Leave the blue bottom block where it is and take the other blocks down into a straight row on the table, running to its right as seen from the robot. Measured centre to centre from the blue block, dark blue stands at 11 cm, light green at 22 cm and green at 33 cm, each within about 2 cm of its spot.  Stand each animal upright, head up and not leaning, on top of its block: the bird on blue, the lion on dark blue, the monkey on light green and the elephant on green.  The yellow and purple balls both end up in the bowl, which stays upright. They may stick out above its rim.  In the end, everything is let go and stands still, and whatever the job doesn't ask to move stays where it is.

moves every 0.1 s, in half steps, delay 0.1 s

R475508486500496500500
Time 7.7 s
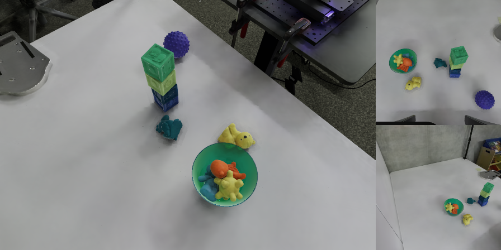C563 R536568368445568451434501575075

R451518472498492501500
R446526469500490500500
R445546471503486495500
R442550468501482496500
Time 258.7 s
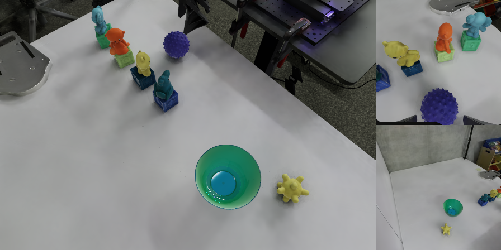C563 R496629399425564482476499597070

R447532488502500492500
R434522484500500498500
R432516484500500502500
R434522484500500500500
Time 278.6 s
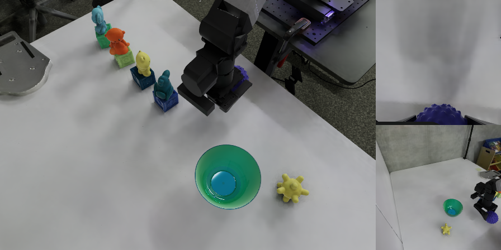C563 R529640351508599508427501568072

R519558515511500490500
R521562515511500490500
R521562515511500490500
R520554513510500492500
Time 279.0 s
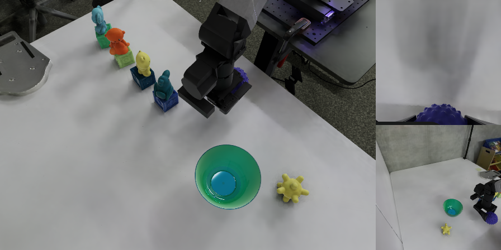C563 R530642351509599508427501568072

R519546515510500492500
R520544513510500492500
R520544513510500492500
R520544513510500492500
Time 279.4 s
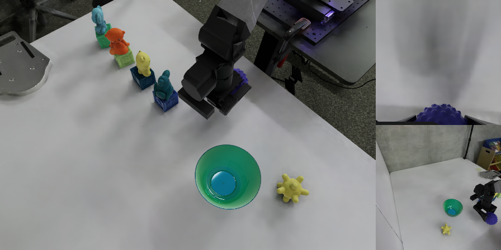C563 R530643351509599509427501568072

R518536512508500494500
R511520507
R503506505
R503504505
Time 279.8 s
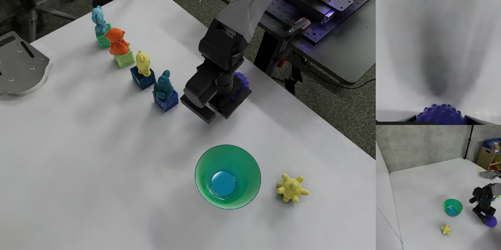C563 R532648352512599512427501568072

R503502505
R503502505
R503502505
R503502505
R503502505
R501502504
hold
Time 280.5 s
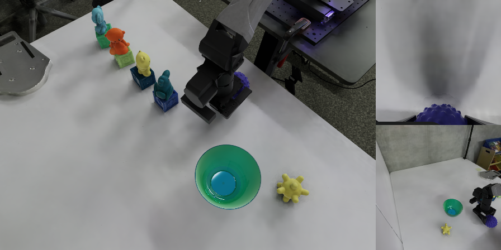C563 R532648352512599512427501568072

hold
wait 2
R498506500
R500512500
R500516500
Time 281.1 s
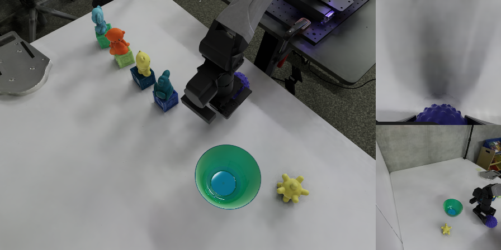C563 R532649352512599512427501568072

R501518502
R503516505502500499514
R501510502
R501506502
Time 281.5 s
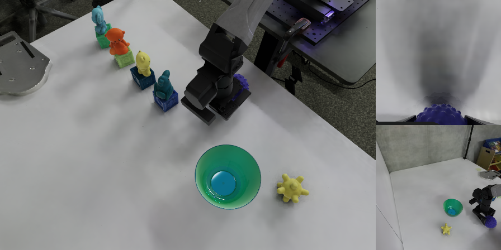C563 R532650352512599512427501568072

R502506500
R501506502
R501506502
R502508500
R502512500
R500514500
R500514500
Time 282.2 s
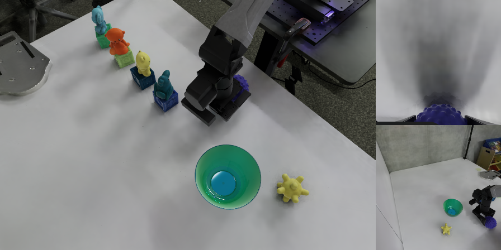C563 R532652353512598512427501568073

R497514497
R497514495
R495512495
R497512495
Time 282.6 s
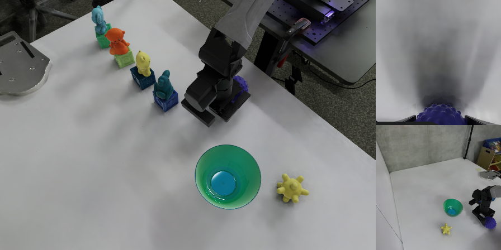C563 R532653352512599512427501568073

R497510497
R499510498
R497510497
R499510498
R499508498
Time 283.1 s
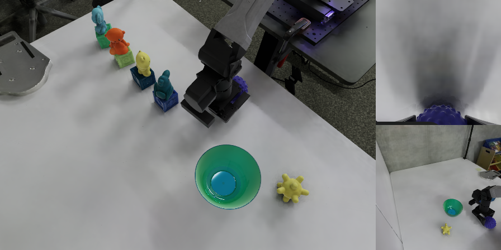C563 R532653352512599512427500568073

R500506500
R502504499
R502504499
R502502499
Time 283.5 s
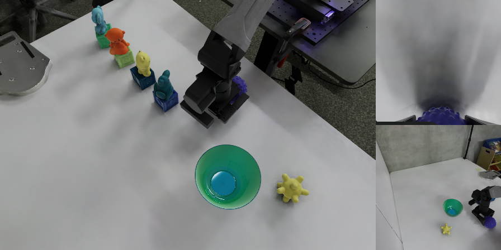C563 R531654352511599513427499568073

R504500499
R505500497
R505500497
R505500497
R505500497
R505500497
R503502497
R503506497
R501508496
R501510494
R501510494
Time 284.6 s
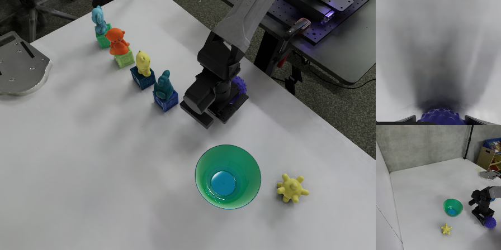C563 R531655352511598513427499568073

R503506495
R503504495
R501502494
R499500494
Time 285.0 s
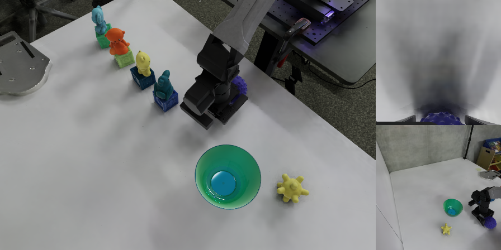C563 R531656352512598513427500568073

R497496495
R495494497
R495494497
R495494497
R495494497
R495494497
R495494497
R494494499
R494496499
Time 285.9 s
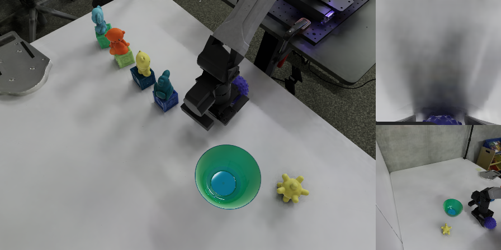C563 R532656352513598513427501568073

R494496501
R494496501
R494496501500500502495
R494496501500500502495
R494496501500500502495
R494496501500500502490
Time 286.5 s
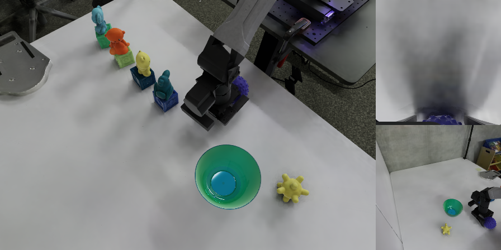C563 R532656352513598513427501568071

R494496501500500502495
R494496501500500502490
R496496501500500502495
R496496499500500502495
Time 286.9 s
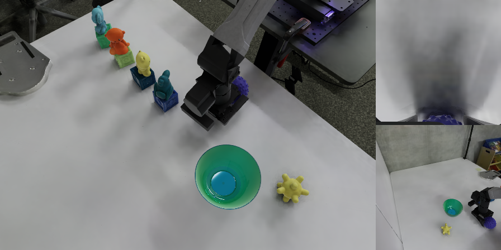C563 R532656352513598512427501568068

R496496501500500500495
R498496500500500500505
hold
hold
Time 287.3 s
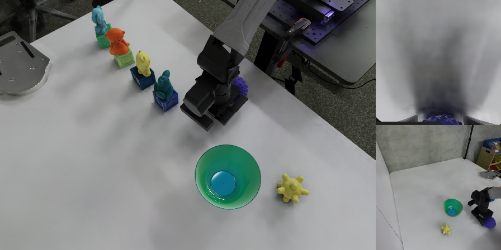C563 R531656351512599512427501568068

hold
R497488497500500502500
R490478491495500505500
R485462486492500506500
R482448481492500508500
R480438479489500510500
R479434476489500510500
R484438482491500510500
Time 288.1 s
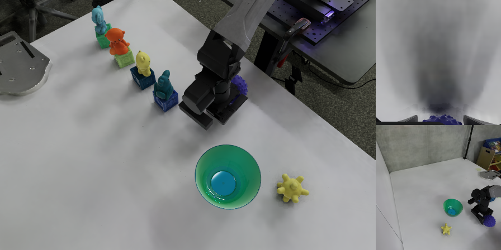C563 R530653349510599509427501568068

R487448485492500508500
R492460492495500505500
R495472497
R497478497
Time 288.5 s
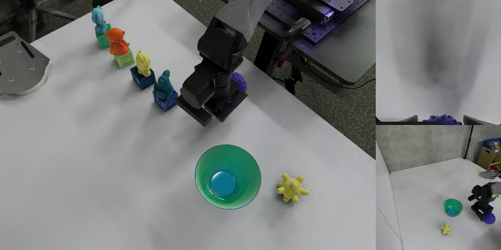C563 R528648348507600506427501568068

R499478498
R497478497
R497480497
R497480497
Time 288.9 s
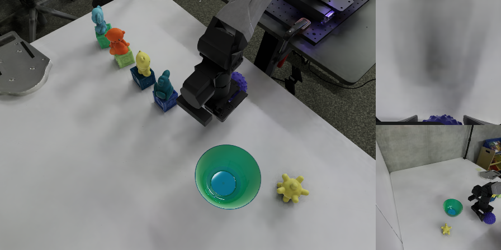C563 R528647348507600506427501568068

R497484497
R498490500
R502498500
R501504502
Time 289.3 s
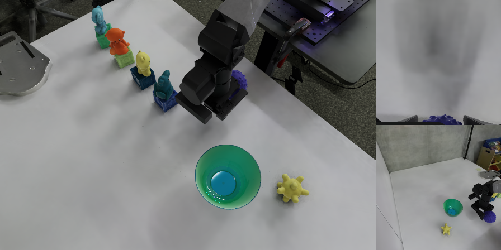C563 R527645347506600505427501568068

R501504502
R501504502
R502504500
R502504500
R501504502
R501504502
R501504502
R502504500
R494480480495498505500
R489456458487494511500
R479430425477490519500
R473408397469488528500
R475406387464486529500
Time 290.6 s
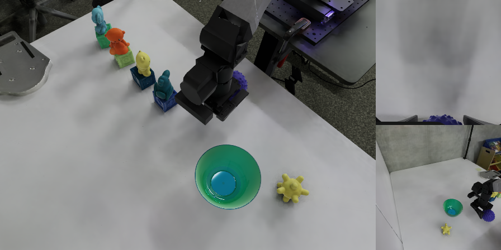C563 R526641342502600501425501566068

R478416394467488527500
R480434409470490522500
R485450414473490520500
R488454413473490520500
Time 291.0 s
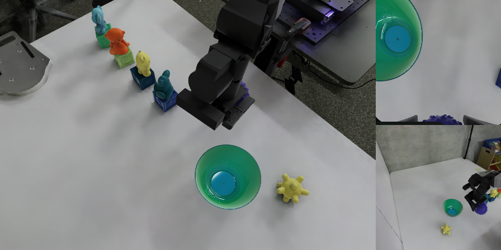C563 R522630327488598484421501562068

R490450411473488520500
R492452406473488520500
R494458404473488520500
R495468408473488518500
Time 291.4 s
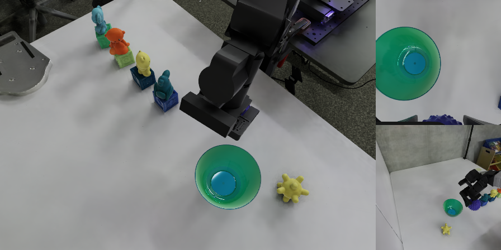C563 R520623313479593469418501558068

R500490412478488515500
R502508412478488513500
R503522410478488513500
R510548424486488509500
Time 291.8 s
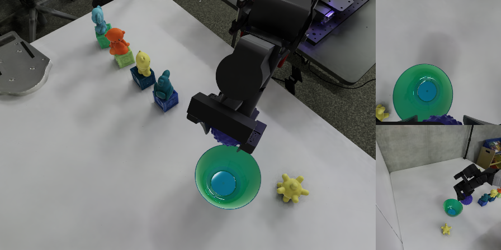C563 R518614297470582451415500553068

R513562437492488506500
R512564447495490505500
R511558455495492503500
R507546469498494501500
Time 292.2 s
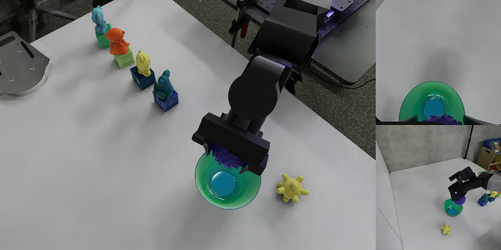C563 R518618287467576444413500550068

R507546479
R505550487
R506556491505496497500
R511568496507496496500
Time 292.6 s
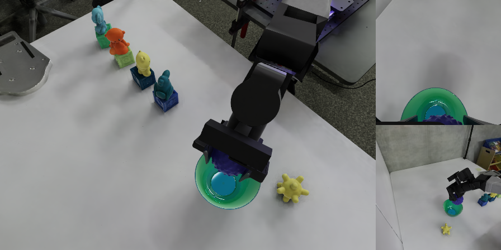C563 R518618284466573441413500549068

R511572496509496496500
R511570498509496496500
R511566496507496496500
R511556496507496497500
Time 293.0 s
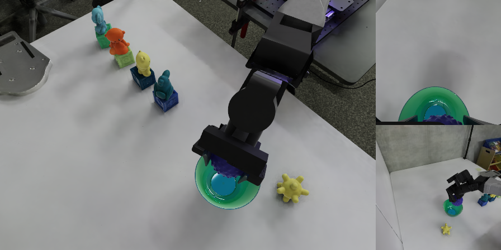C563 R518622285467575442413500549068

R509546496505496497500
R510542494505496497500
R510542494505496497500
R509542496505496497500
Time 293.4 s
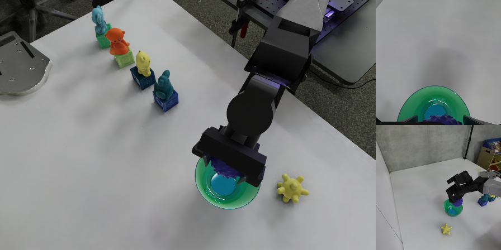C563 R518623284467575443413500549068

R511544498505496497500
R511540498505496497500
R509528498
R507514497
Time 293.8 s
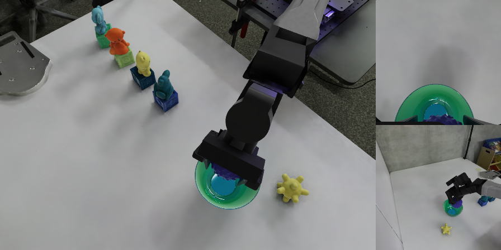C563 R519627285469577444412499548068

hold
R499494498
R500496500
R500496500
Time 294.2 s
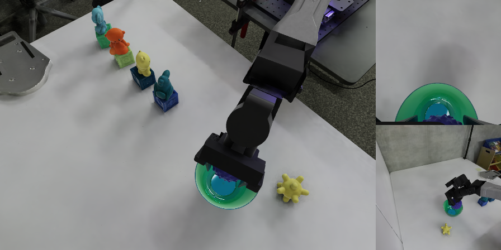C563 R519629284469577444412500547068

R498496501
R500496502
R500496502
hold
R501498504
R501496502
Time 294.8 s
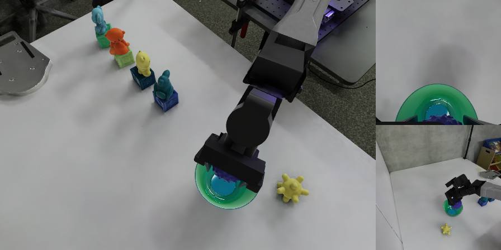C563 R519629284469577444412500547068

R500494502
R500494502
R500494500
R498492500
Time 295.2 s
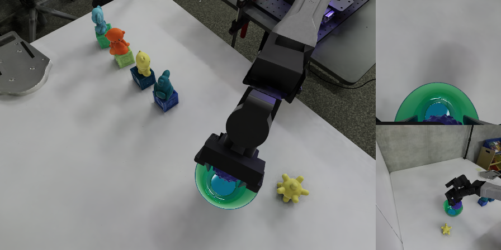C563 R520630284470577444412500547068

R497486497
R497486497
R499500496
R499514494
R501528494
R506542499502500499500
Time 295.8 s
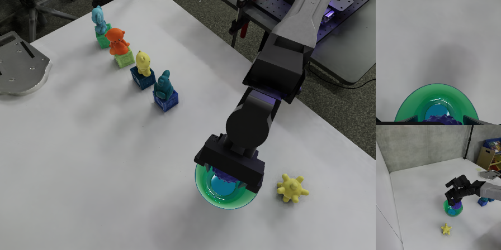C563 R519630284469576443412500547068

R510554502507500496500
R511560498507500497500
R509568496
R511576496
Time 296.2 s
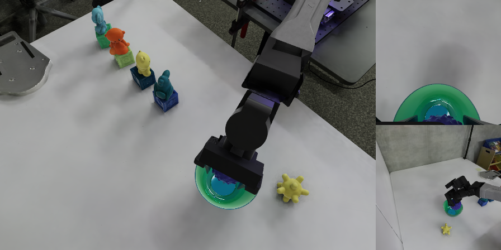C563 R519632283469576443412500547068

R509574498
R508570502
R509568506505502497500
R510572509507502496500
